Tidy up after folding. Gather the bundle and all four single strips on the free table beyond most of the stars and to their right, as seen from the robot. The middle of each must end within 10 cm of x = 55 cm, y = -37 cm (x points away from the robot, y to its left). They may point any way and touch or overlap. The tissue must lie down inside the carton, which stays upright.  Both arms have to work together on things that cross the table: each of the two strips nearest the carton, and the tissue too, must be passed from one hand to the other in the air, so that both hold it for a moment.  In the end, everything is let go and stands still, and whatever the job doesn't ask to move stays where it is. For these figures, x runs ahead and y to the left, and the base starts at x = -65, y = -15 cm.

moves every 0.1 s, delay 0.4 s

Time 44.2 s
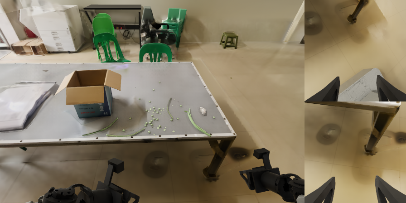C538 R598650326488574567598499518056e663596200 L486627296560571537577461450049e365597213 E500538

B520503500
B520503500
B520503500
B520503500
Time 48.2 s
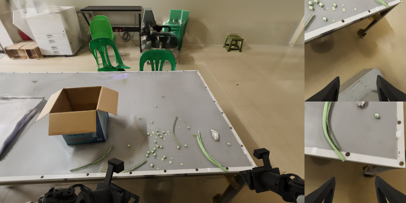C539 R598651326488574567598499519056e664598199 L486629295560571537577461450049e366598211 E500538

B520503500
B520503500
B520503500
B520503500
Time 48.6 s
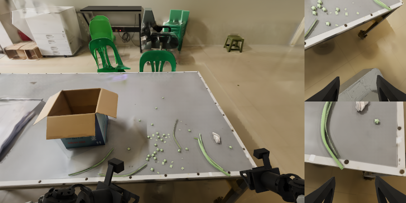C539 R598652327488574567598499518056e664598200 L487629296560571537577461450049e366599213 E500538

B520503500
B520503500
B520503500
B520503500
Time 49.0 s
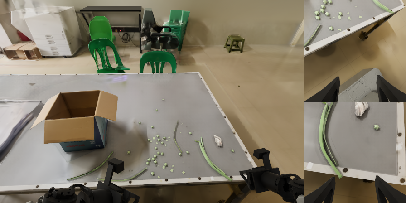C539 R598652325488574567598499518056e662599198 L486630294560571537577461449049e365599212 E500538

B520503500
B520503500
B520503500
B520502500
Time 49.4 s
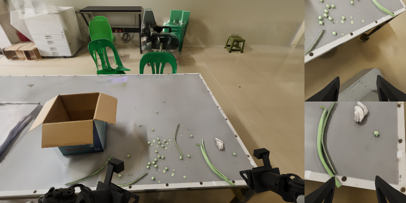C539 R601648323488574567598499518056e666594196 L489626293560571537577461450049e368595210 E500538

B520502500
B520502500
B520503500
B520503500
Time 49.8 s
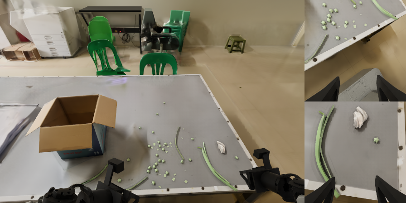C539 R597650325488574567598499518056e662597198 L485628295560571537577461450049e364597212 E500538

B520503500
B520503500
B520503500
B520503500
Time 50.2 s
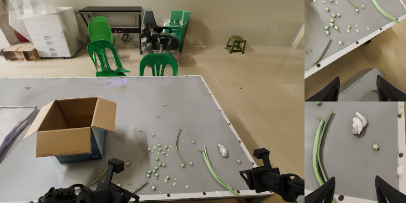C538 R596652327489574567598499518056e660598200 L484629297560571536577461449049e363599215 E500538

B520503500
B521503500
B521503500
B520503500
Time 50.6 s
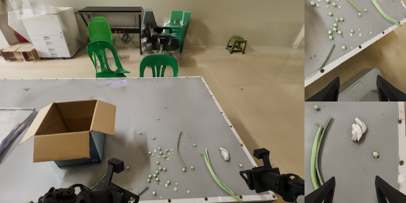C538 R598652327488574567598499519056e663598200 L486630296560571537577461450049e366599212 E500538

B520503500
B520503500
B520502500
B520502500
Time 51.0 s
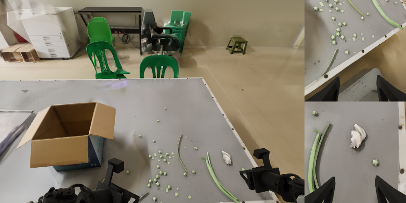C539 R600653326488574567598499518056e666600200 L488631295560571537577461450049e368600212 E500538

B520502500
B520503500
B520503500
B520503500
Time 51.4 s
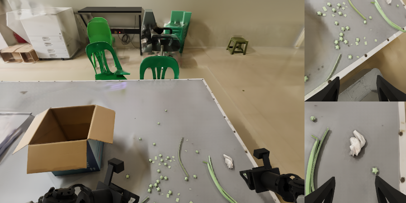C539 R596652325488574567598499519056e662598199 L485630294560571537577461450049e364599211 E500538

B520503500
B520503500
B520503500
B520503500
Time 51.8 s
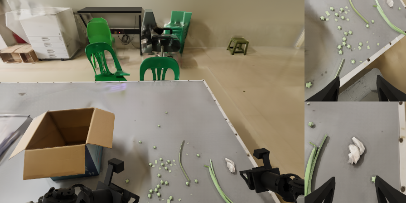C539 R595655325488574567598499518056e661601199 L484632295560571537577461450049e363602212 E500538

B520503500
B515502500
B510502500
B506501500
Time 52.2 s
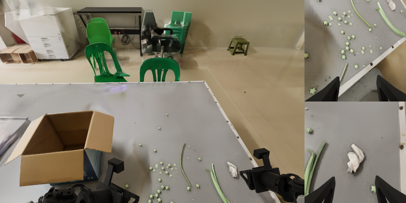C538 R598650327488574567598499519056e664596201 L486628296560571537577461450049e366597212 E500538

hold
hold
hold
hold
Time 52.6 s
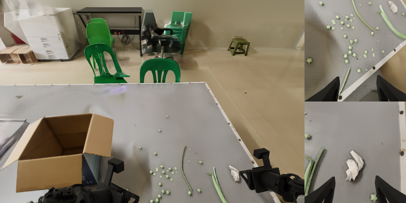C538 R598650325488574567598499518056e664596199 L487628295560571537577461450049e366597211 E500538

R499505497 L502497502498502498500
R498511495 L504494504497505495500
R496517495499499500500 L505490508496507493500e495488518
R496518498 L504491510496507494500e494485521
R498514502 L503490511497507496500
R499507505 L500490512498505497500
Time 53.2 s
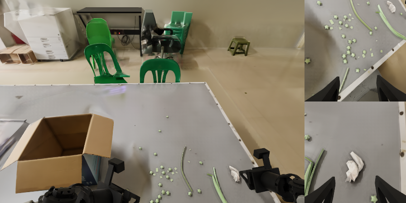C538 R598650325488573567598499518056e664596199 L488627294563570534575458449049e366596212 E500538

R498506504 L502492508498504496500e497490514
R500505505 L503494504498503496500e495485514
R499506505e499504506 L500494506499503498500
R499505507 L499492510500502499500
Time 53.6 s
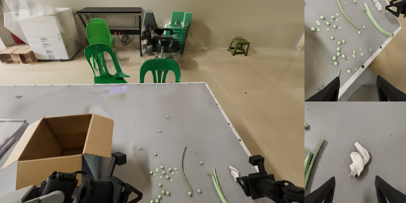C538 R597658323488575565598500519056e662598198 L490624296571567523566449445049e365593218 E500538

R499504508 L502495507499503498500e499494511
R500501506 L503496502499502498500e498492508
R500500502 L500496503
L497496506
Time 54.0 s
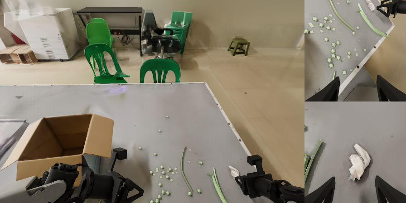C538 R596660324487575565598500519056e662600199 L491622298575564518561444444049e364591222 E500538

L499499502
hold
hold
hold
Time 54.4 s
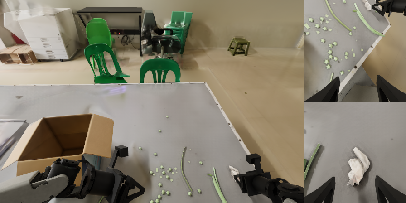C538 R596660326488574566598499519056e661601200 L492621298576563514558442443049e364590224 E500538

R500504502
R500507504
R500513507500499500500
R499516510 Le496488504
R500518511 Le495486505
R500516511 L498498502
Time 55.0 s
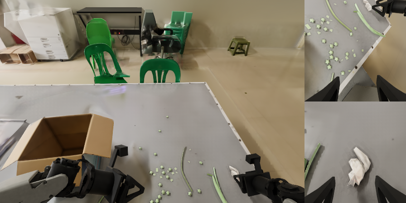C538 R596662326487574566598500519056e660602201 L492621298576563515559442443049e363589225 E500538

R499511507 L498497503
R499507505
R500502504500500500495 L501502498
R500501502500500500495 L501502499e498493503
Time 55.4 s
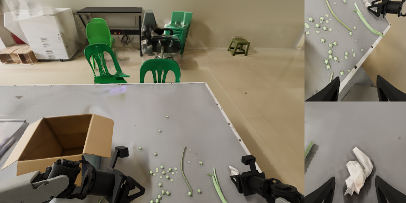C538 R596669329487575565598499520056e658606202 L491621299576563515559443443049e363587226 E500538

R500501501500500500492 Le498493503
R500501500500500500492 L499498502
R500501500500500500492 L498498502
R500501500500500500492 L500502498
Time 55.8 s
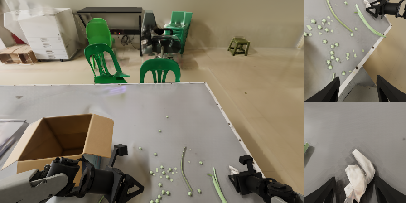C538 R596670331487574566598500520053e657608203 L492621298576563515559443443049e363586226 E500538

R500501500500500500492 L501501499
R501501500500500499492 L501501499
R502500500500500499492
R502500501500501499492
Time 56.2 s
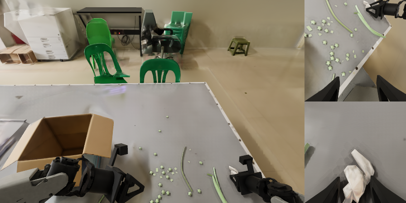C538 R595670331486574566598500521041e657608203 L492620299576563515559443443049e362585227 E500538

R501500500500500500492
R500500500500500500492
R500500500500500500492
R500500500500500500492
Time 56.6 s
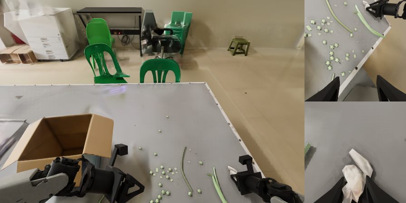C538 R595670331486574566598500521026e657608203 L492621299576563515559443443049e362585227 E500538

R501500500500500500495
R500500500500500500495
R500494500500500500506
R499489500
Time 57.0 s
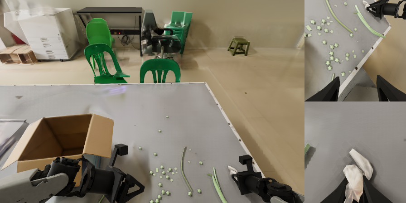C538 R595670331486574566598500521020e657609203 L492621299576563515559443443049e362585227 E500538

R493480497501497500500
R486472496503495500500
R476473492505492500500 Le498493502
R469478488507489500500 Le497492503
